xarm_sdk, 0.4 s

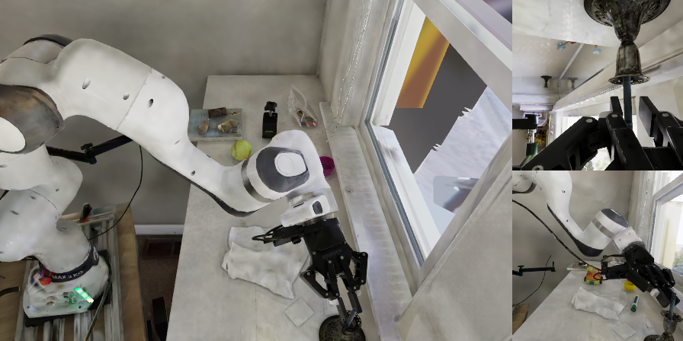R 545 -404 119, 2 -87 -50, 100 2 -1, 24. Camera 300 -603 742, 22 67 -71, 95 -32 0
arm.set_servo_cartesian([544.6, -404.4, 119.2, -179.1, 60.1, 92.2])
arm.set_gripper_position(236)

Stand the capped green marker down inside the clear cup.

arm.set_servo_cartesian([544.7, -383.5, 135.8, -179.1, 60.1, 92.2])
arm.set_gripper_position(255)
